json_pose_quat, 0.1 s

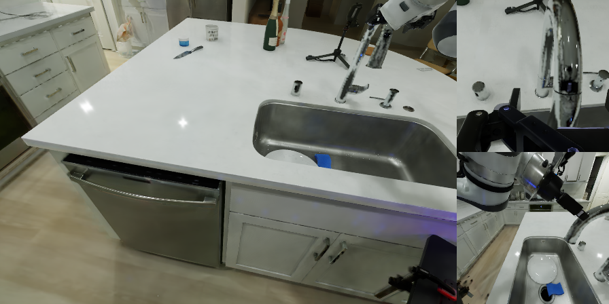R 614 -444 354, 36 -72 -59, -89 -45 1, 89. Camera 452 431 525, 48 -54 -69, -72 -69 4
{"arm": {"position": [0.614, -0.444, 0.354], "rotation": [0.240, 0.760, -0.464, 0.386], "gripper": 0.089}}

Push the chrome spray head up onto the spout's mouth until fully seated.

{"arm": {"position": [0.575, -0.385, 0.362], "rotation": [0.236, 0.769, -0.470, 0.364]}}
